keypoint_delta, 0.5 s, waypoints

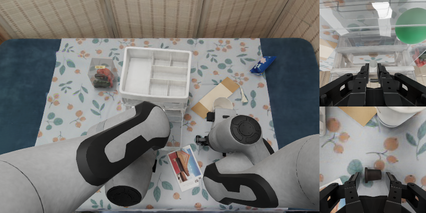R 172 833 206, -5 99 15, 100 6 -7, 49. L -41 710 255, 11 67 73, -99 -1 16, 16. Camera 858, -1 92 39, 100 1 0

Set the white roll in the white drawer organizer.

R500500500505501500496500501 L516377529451533449419532472
